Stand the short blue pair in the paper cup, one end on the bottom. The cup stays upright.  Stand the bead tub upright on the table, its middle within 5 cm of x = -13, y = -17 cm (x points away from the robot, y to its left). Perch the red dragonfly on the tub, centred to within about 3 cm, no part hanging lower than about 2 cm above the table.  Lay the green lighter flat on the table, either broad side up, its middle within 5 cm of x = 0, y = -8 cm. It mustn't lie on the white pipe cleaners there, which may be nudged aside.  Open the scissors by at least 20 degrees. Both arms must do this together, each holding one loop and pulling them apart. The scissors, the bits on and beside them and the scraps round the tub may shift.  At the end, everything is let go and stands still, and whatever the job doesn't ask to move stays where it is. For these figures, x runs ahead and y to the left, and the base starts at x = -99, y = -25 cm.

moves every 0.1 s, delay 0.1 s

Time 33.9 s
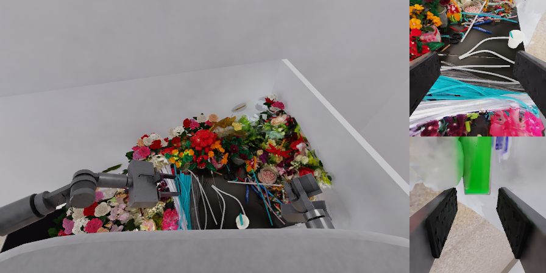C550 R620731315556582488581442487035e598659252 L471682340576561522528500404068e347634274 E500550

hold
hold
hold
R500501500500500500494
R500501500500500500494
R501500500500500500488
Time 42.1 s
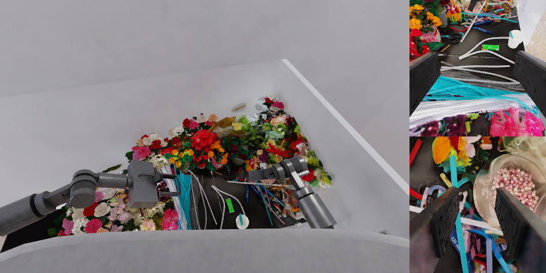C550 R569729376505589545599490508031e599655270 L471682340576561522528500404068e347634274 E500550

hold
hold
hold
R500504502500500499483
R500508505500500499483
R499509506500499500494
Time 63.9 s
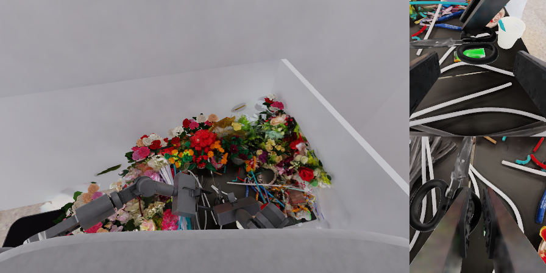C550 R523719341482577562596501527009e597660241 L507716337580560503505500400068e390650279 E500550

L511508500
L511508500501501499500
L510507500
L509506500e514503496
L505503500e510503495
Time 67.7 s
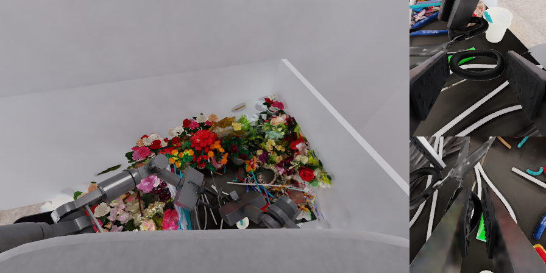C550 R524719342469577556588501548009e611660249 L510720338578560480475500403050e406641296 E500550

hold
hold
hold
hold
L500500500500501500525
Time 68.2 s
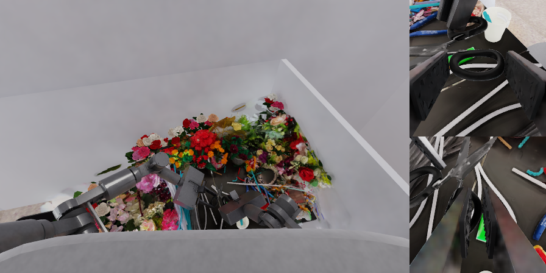C550 R524719342468577556587501549009e611660250 L510720339577560479474500404050e407639297 E500550

L500500500500500500525
L500500500500500500509
hold
hold
hold
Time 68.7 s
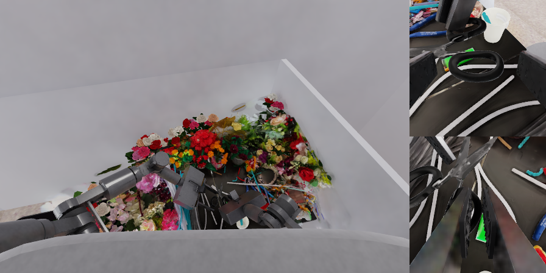C550 R524719343468577556587501549008e612660250 L510720339577560478473500404075e407639298 E500550

R502501499 L496496502
R504501499 L491491503
R505502501 L482481504
R505502503 L474473506
R508507512500503500500 L472463503
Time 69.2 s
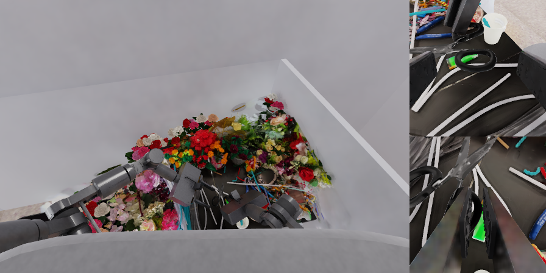C550 R526720343468577556587501549008e612659251 L505713340577560479473500404075e400639297 E500550

R511512520500506500500 L472457499
R517518531500508500500 L478461497
R519521540501510501500 L481469497
R520523542501510500500 L488481498
R517521541500509500500 L494492499e495502496
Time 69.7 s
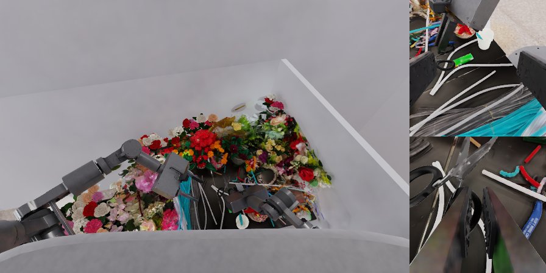C550 R534729358476577560593500537008e610659256 L493694340577560479473501404075e383637296 E500550

R511517536500506500500 L497497500e500503496
R506513531
R502512528
R501511527e487494522
R499511517
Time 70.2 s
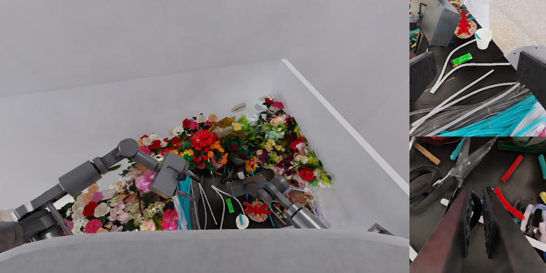C550 R539737376481576562596500529008e604656268 L491693339577560478473500404075e381637296 E500550

R498512508
R498505504
hold
hold
hold
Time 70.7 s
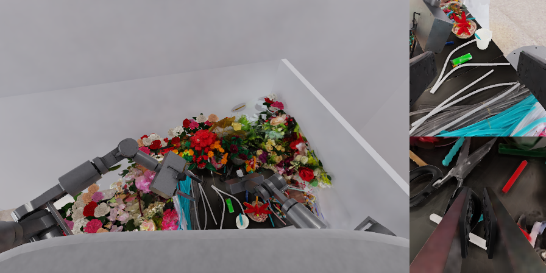C550 R538740380481576562596500529008e600655272 L491692339577560478473500404075e381637296 E500550

R500503500
R500504500
R500503500
R500504500
R500504500
R500500500
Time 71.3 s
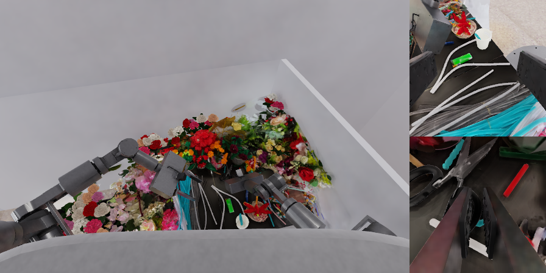C550 R538740381480575563596501529008e600654273 L491692339577560478473500404075e381637296 E500550

R500500500
hold
R500500500
R500499499
hold
hold
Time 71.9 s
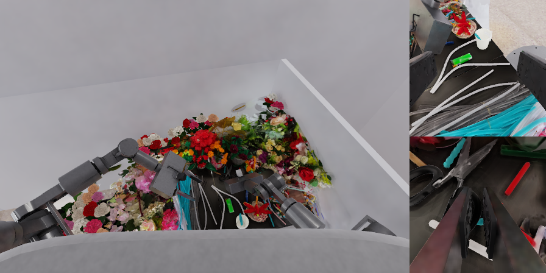C550 R537740381480576562596501529008e600654273 L491692339577560478473500404075e381637296 E500550

hold
hold
R500500501500500500514
R500500501500500500509
hold
hold
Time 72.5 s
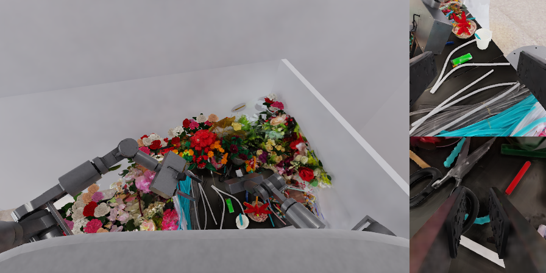C550 R537740381480576562596501529018e600655272 L491692339577560478473500404075e381637296 E500550

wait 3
R500494498
R501488497
R501482494500501500500
R502478490500503500500
R500471481500507500500
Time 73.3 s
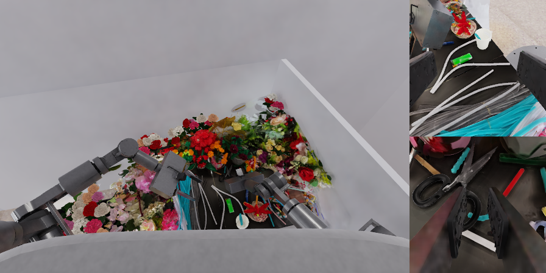C550 R537734378481576562596501529018e601656269 L491692339577560478473500404075e381637296 E500550

R499466474500510500500
R499467474500510500500
R498469474499509500500
R500479482499506500500
R499486489500504500500
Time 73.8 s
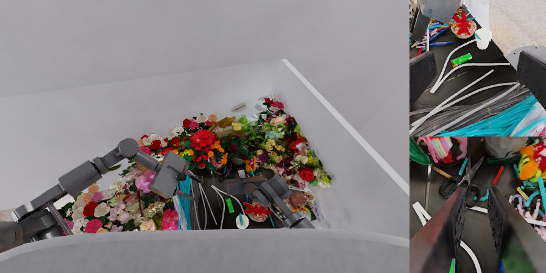C550 R537717367491576564599501513018e597658257 L491692339577560478473500404075e381637296 E500550

R499494494
R500500498
hold
hold
hold
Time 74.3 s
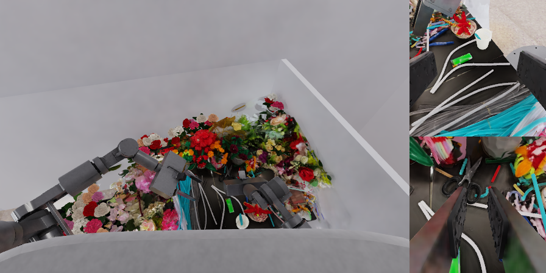C550 R538715364493576564600500510018e595659255 L491692339577560478473500404075e381637296 E500550

hold
hold
hold
hold
hold
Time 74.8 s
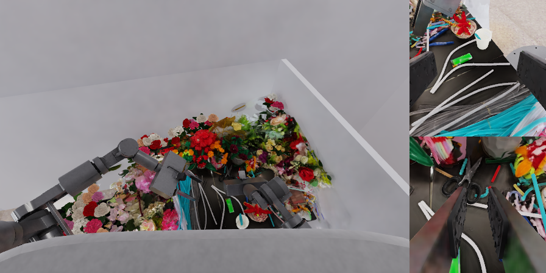C550 R538715364493576564600500510018e595659255 L491692339577560478473500404075e381637296 E500550

hold
hold
hold
hold
hold
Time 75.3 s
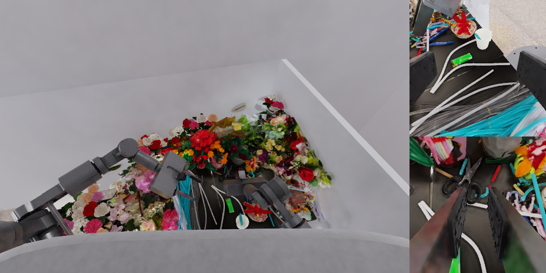C550 R538715364493576564600500510018e595659255 L491692339577560478473500404075e381637296 E500550

done
